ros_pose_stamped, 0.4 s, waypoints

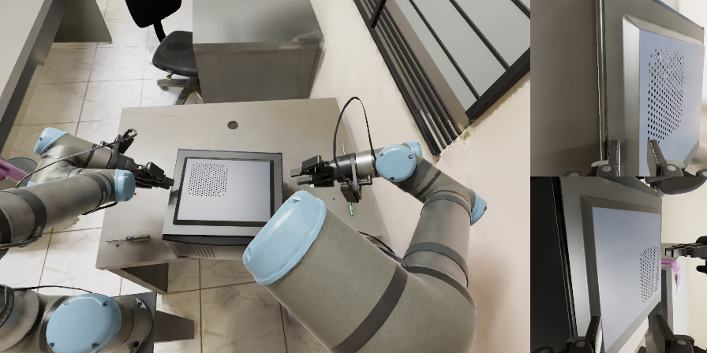R 321 -204 280, 18 84 -52, 11 51 85, 46. L 370 183 217, -9 -78 -62, -8 -61 79, 26. Camera -60 -14 980, 48 -12 -87, -13 -99 6
right_pose: {position: {x: 0.3209, y: -0.2042, z: 0.2796}, orientation: {x: 0.091, y: 0.867, z: 0.487, w: 0.050}}
right_gripper: {position: 0.0460}
left_pose: {position: {x: 0.3697, y: 0.1828, z: 0.2168}, orientation: {x: 0.897, y: -0.055, z: -0.026, w: 0.438}}
left_gripper: {position: 0.0260}

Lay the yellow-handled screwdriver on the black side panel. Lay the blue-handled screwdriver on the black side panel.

right_pose: {position: {x: 0.3210, y: -0.2043, z: 0.2796}, orientation: {x: 0.091, y: 0.867, z: 0.487, w: 0.050}}
left_pose: {position: {x: 0.3747, y: 0.2163, z: 0.2512}, orientation: {x: 0.923, y: -0.056, z: -0.023, w: 0.381}}
left_gripper: {position: 0.0262}
